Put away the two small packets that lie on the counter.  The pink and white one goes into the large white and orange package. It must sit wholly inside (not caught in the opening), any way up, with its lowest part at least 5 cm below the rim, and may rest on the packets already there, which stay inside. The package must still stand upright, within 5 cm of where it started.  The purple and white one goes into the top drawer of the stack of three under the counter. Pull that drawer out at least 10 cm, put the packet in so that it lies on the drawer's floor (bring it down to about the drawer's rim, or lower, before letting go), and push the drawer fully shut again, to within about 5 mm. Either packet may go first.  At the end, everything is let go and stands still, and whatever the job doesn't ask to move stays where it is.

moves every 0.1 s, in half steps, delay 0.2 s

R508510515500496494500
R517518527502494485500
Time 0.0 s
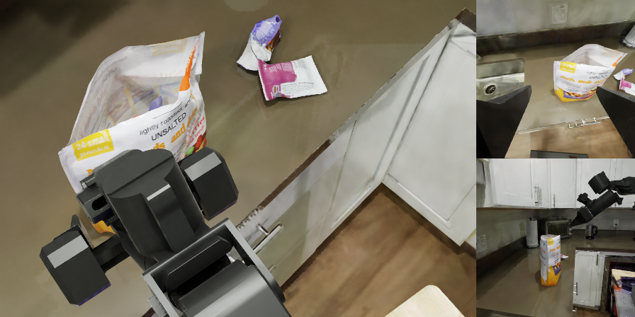C563 R470662317452561564581503558087

R530530546504488474500
R537536557507484469500
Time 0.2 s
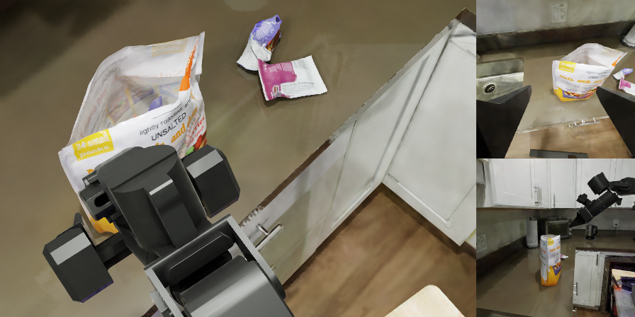C563 R471664319453562563580501559087

R554548573507478463500
R560556582506476459500
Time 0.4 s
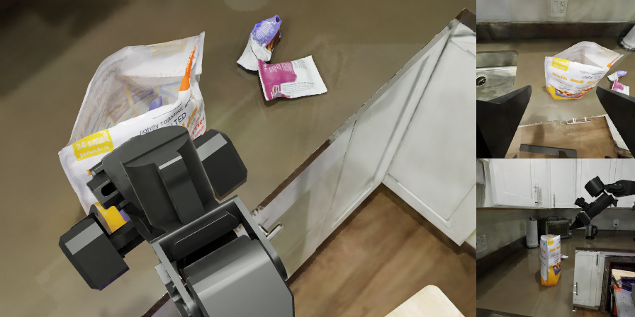C563 R473666322455564562579495562087

R572560589508474457500
R574562588508472457500
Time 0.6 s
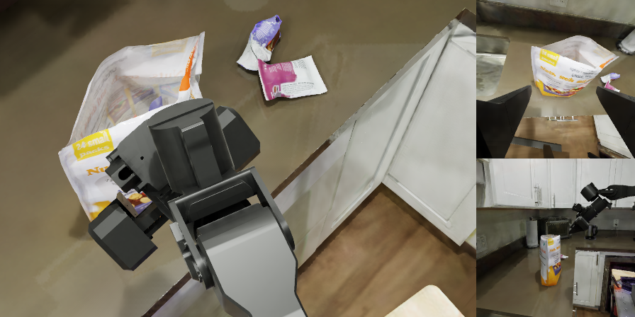C563 R478671329459568561573485567087

R577562590508472457500
R577562590508472457500
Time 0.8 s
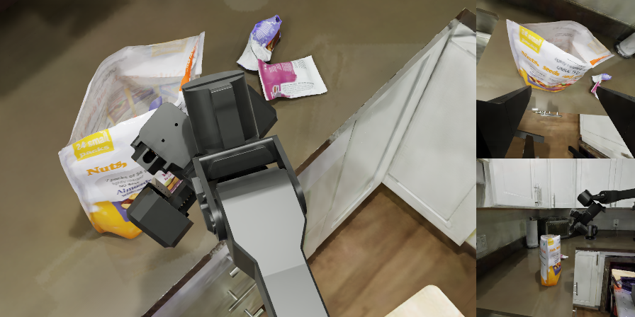C563 R487679340465574558560470574087

R577562592506472457500
R577562592505472455500
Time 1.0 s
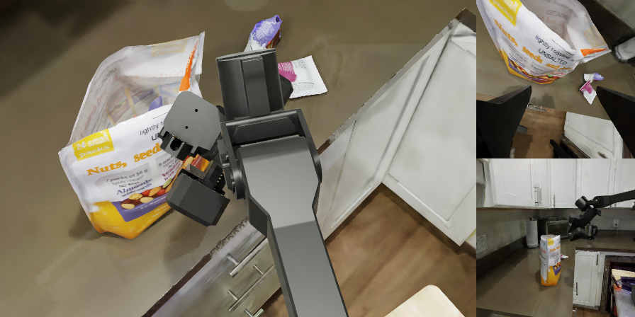C563 R495686349470577556547460579087

R572560595507472455500
R566562599505472453500
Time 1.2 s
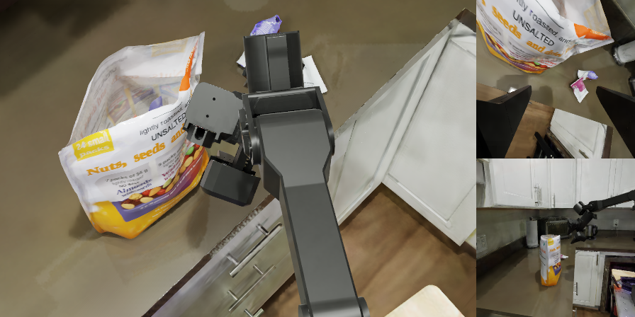C563 R503693358476580555533453582087

R557560603505472453500
R551562605504472451500
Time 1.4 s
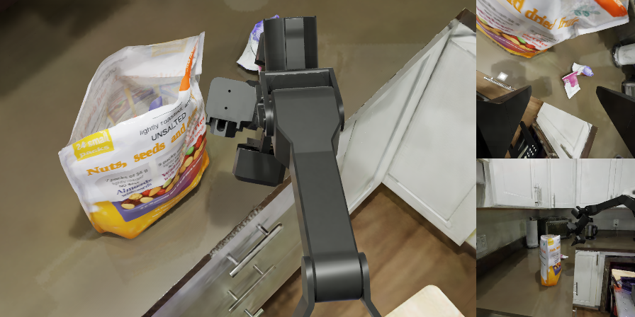C563 R510700368483582555517448584087

R537562604505476453500
R529558604505478453500
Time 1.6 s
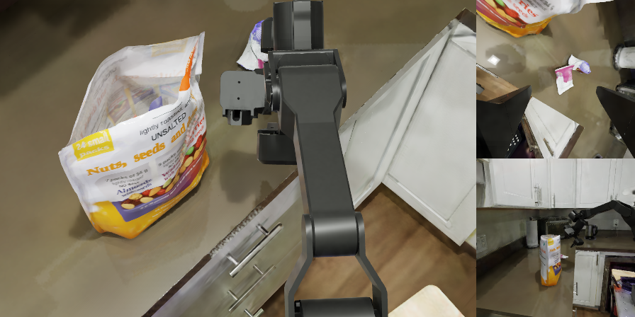C563 R516706378491583554500445584087

R510548588504482460500
R498540573504484466500
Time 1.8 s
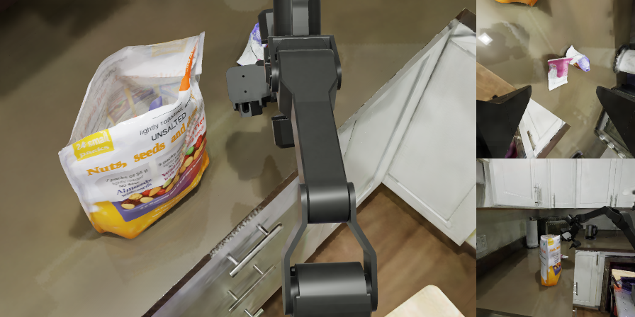C563 R519713389499583555484445582087

R492528551502490477500
R495516536504494483500
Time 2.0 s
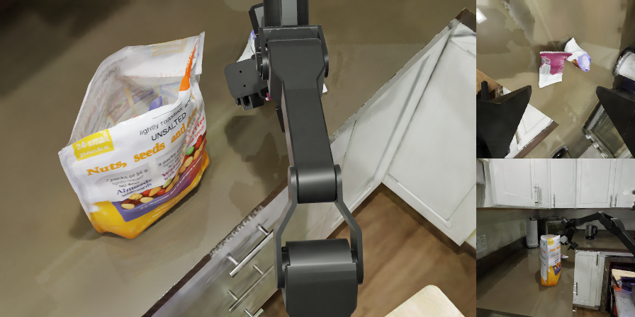C563 R520719397507582556471448580087

R496508517502496491500
R498500507
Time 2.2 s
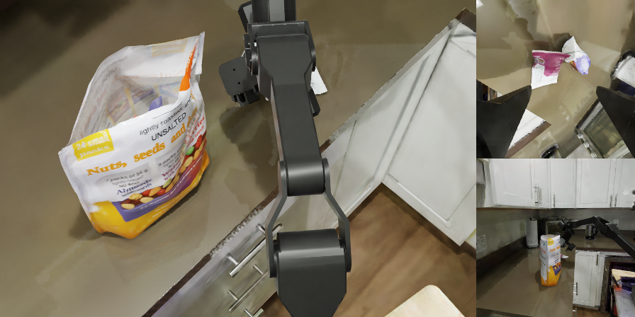C563 R519722402511581557464449578087

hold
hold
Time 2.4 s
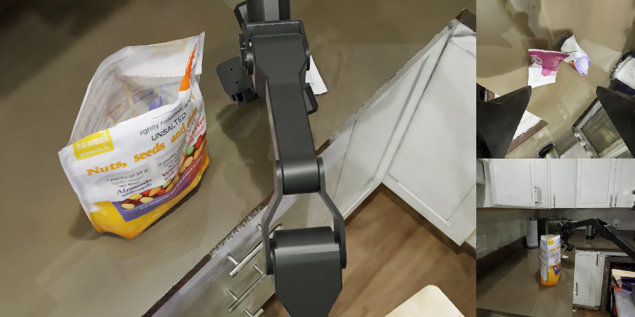C563 R519723403513581558462450578087

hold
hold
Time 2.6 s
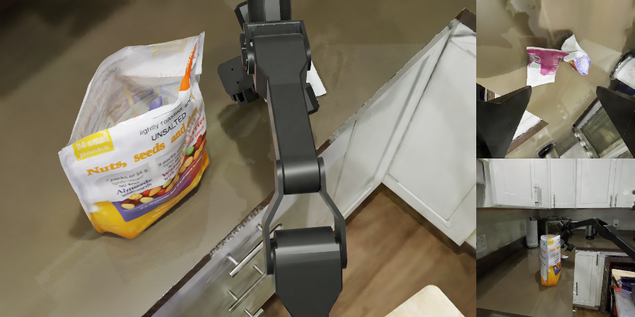C563 R519723403512581558462450578087

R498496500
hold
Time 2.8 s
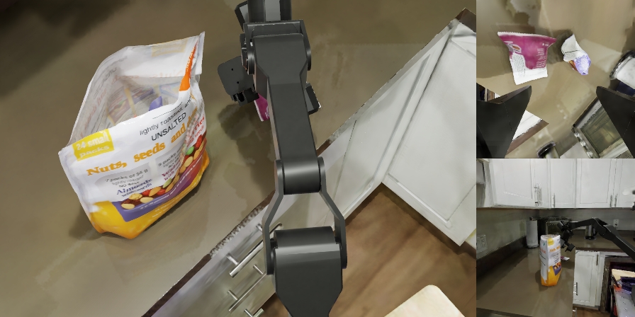C563 R519723403512581558462450578087

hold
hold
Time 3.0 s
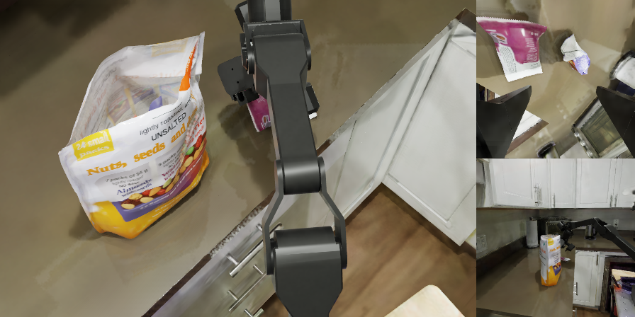C563 R519723403512580558462450578087

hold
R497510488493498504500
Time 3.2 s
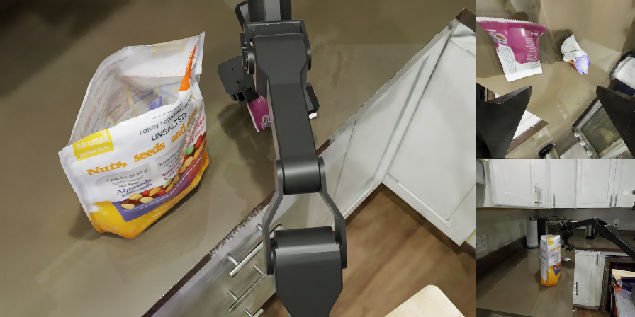C563 R519722403512580558462450578087

R492524475488494509500
R485542458479490516500
R485554448474488519500
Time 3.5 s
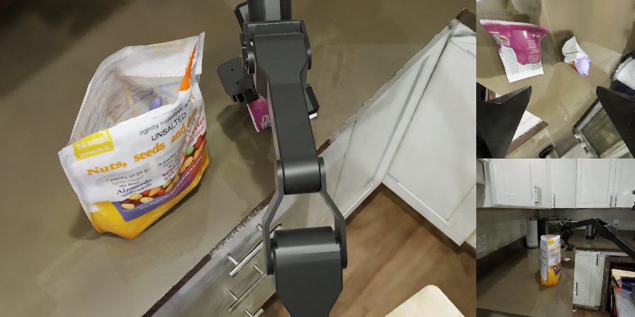C563 R519723402511582556462451579087

R483558451472486520495
R483556459474488519495
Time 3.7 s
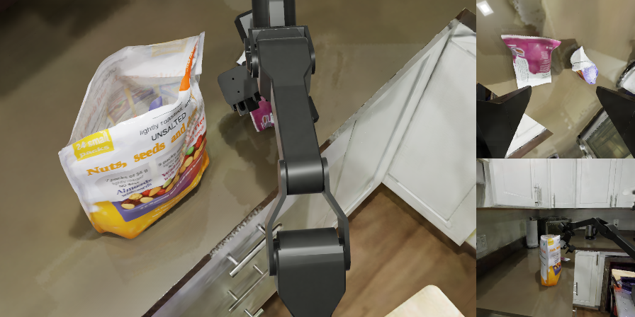C563 R517728397504586550462455581087

R487552483486492512500
R492550502495498503500
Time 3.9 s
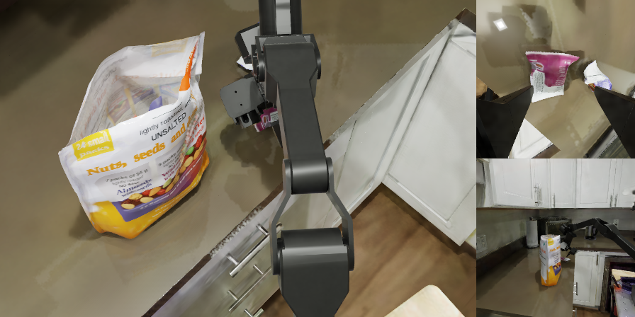C563 R516732393497590544462459583082

R495540512
R497532511
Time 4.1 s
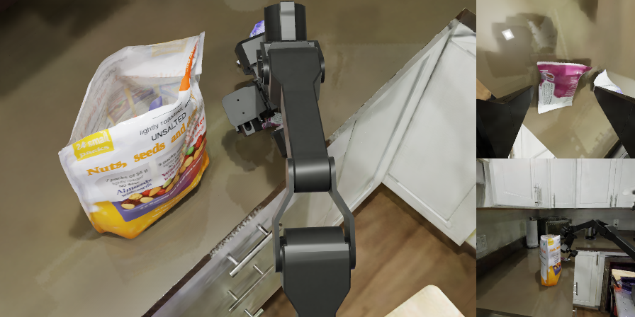C563 R515737391491592537461462584082

R500518508500500500495
R500510502500500500495
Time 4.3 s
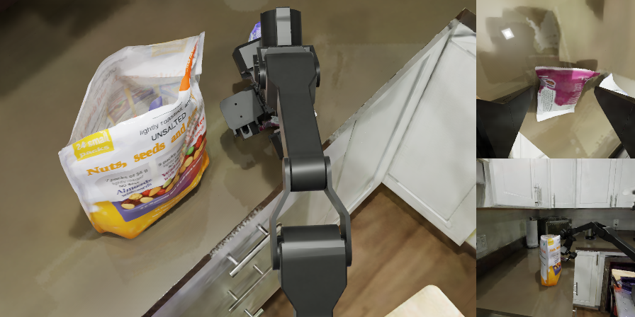C563 R514742392492592537461463584082

R500506500500500500490
R500508500500500500490
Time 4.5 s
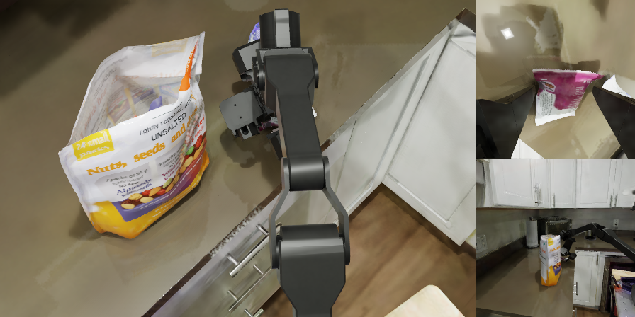C563 R514743393492592537461463584076

R498504500500500500490
R500504500498500500490
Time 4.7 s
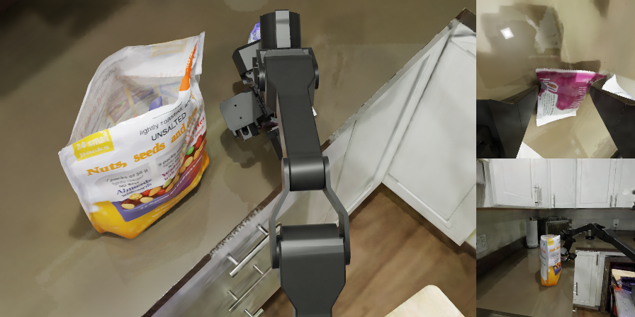C563 R514744393492592538461462584066

R502502500500500500490
R502502500500500500490
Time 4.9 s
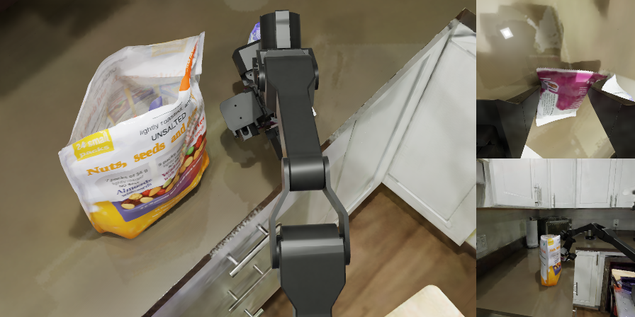C563 R514744393492592538461462584060

R500502498500500500490
R500502498500500500490
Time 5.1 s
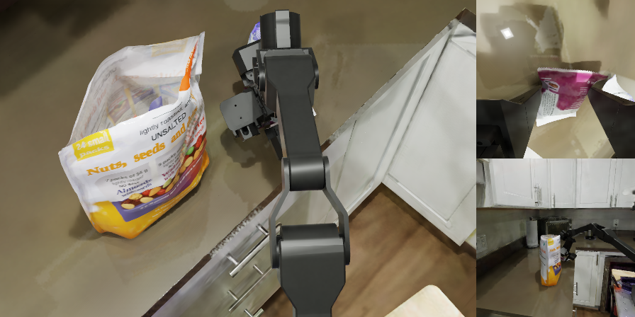C563 R514744393492592538461462584057

R500502498500500500490
R500502500500500500495
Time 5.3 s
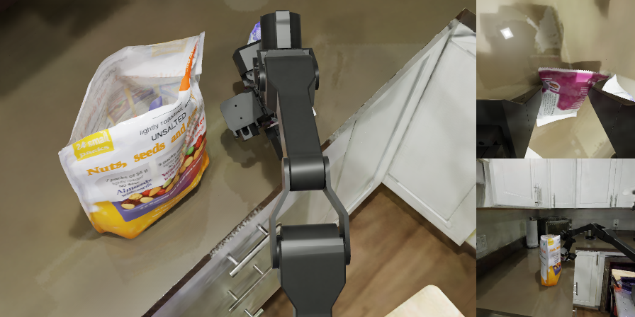C563 R514744393492592538461462584056

R498502500500500500495
R500500500500500500495
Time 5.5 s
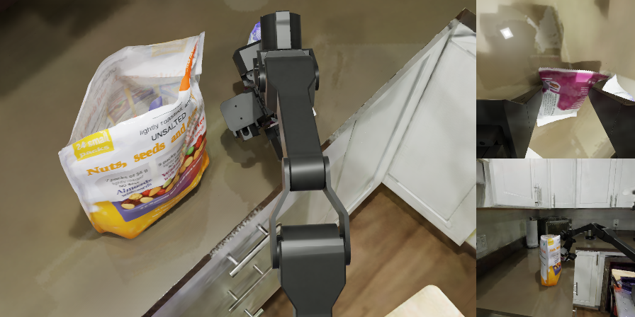C563 R514744393492592538461462584055

R500500500500500500505
hold
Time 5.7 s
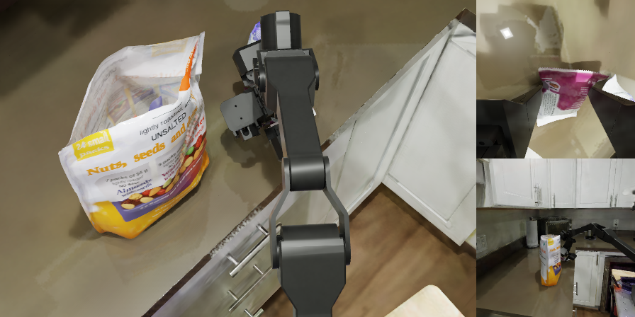C563 R514744393492592538461462584056

hold
R505484495499502502500
R507466488499504504500
R510438481501512510500
R508422475502518516500
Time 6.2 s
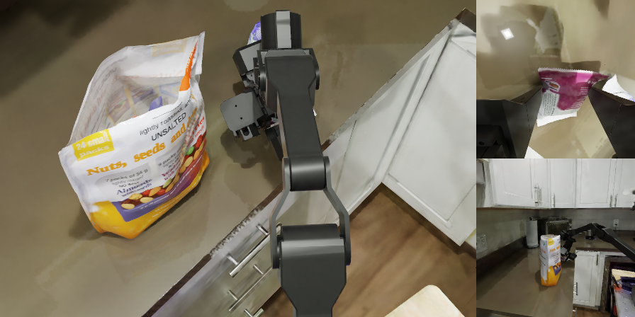C563 R515743392491592537462463584056

R500398469503526526500
R494384462502534532500
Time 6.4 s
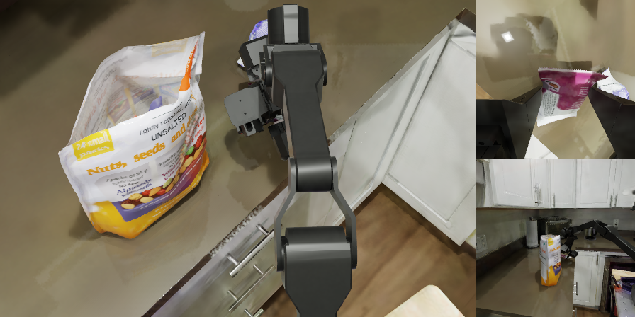C563 R516736390490592538467461586056

R481374459503538534500
R471374458503538534500
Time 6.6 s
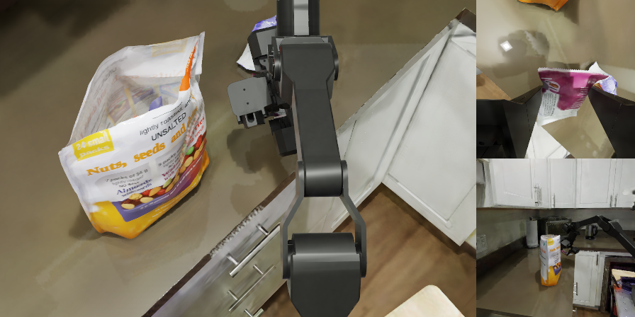C563 R516729388487591539475459588056

R462374458503536534500
R456374458502536532500
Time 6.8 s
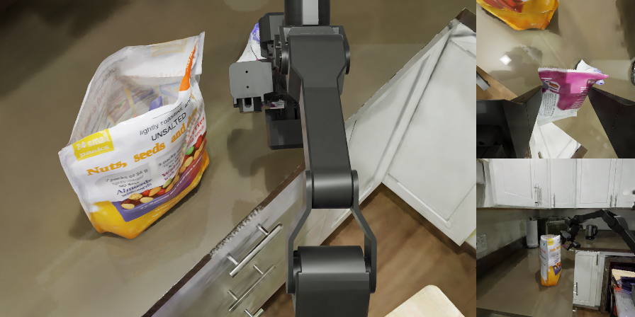C563 R514713383480588543497456590056

R448380458502534531500
R442382459504534530500
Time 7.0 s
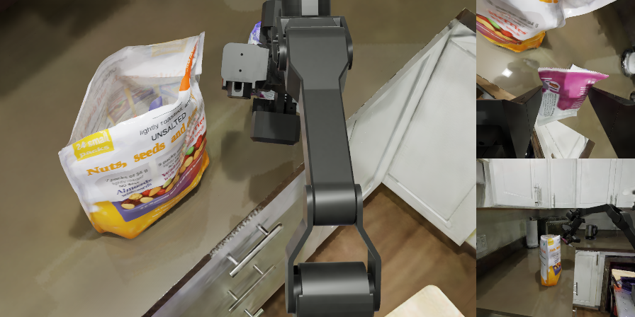C563 R510701379476586546514456589056

R436384459504534530500
R432386460504534530500
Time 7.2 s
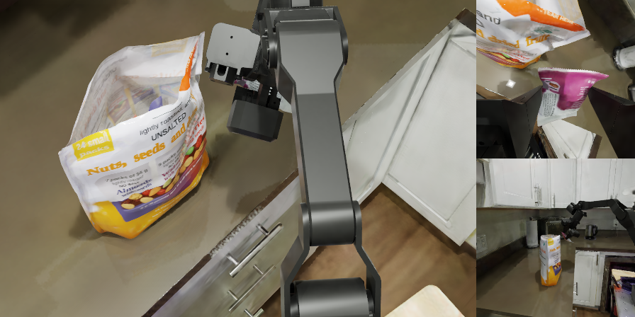C563 R505689375474583549529458586056

R425398465504534530500
R420408469504534532500
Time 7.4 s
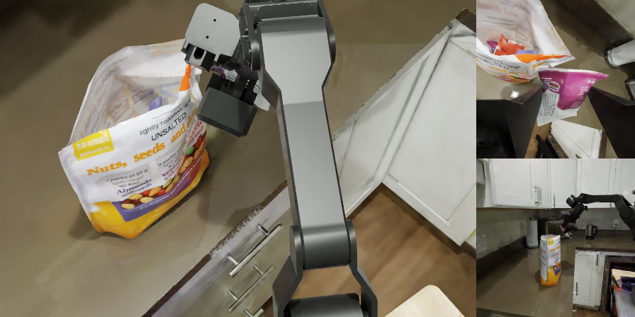C563 R500680372472580553540460582056

R421434483504532530500
R424452495503530528500
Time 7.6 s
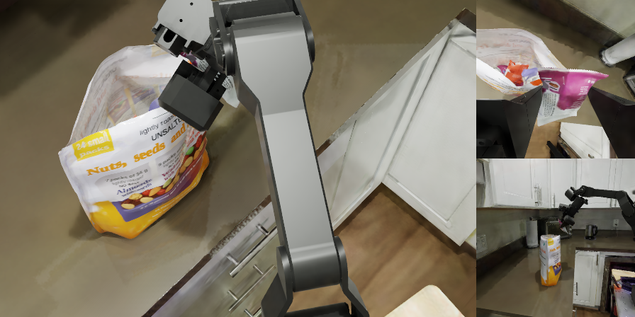C563 R490667368470576558557465575056

R430478510502528524500
R432494517500526525500
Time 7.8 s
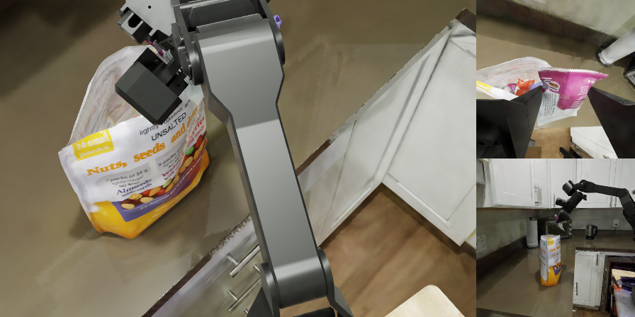C563 R482661367470572562568471567056

R447506520501520518500
R463510518499514513500
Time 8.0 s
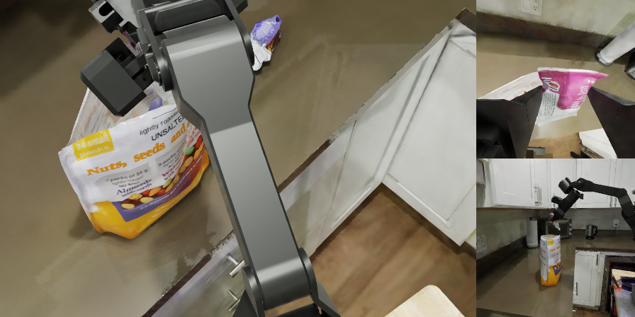C563 R475660368470570565576476560056

R484506508500506506500
R497502503
